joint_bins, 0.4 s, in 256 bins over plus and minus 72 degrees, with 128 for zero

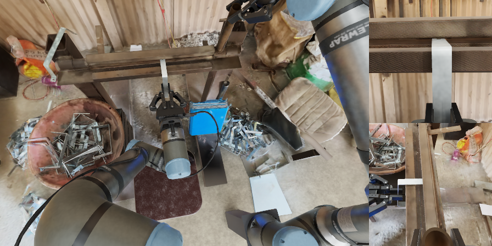R joints -79 -104 -61 -86 125 -72, 631 -188 943, 17 64 -75, 98 -9 15, 31. L joints -119 -124 -117 56 120 -2, 583 2 691, 100 0 -4, 0 -100 0, 18. Camera 228 23 1286, 33 -11 -94, -16 -99 6

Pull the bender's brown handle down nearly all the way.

128 128 128 128 128 128 92 129 125 130 132 127 129 1
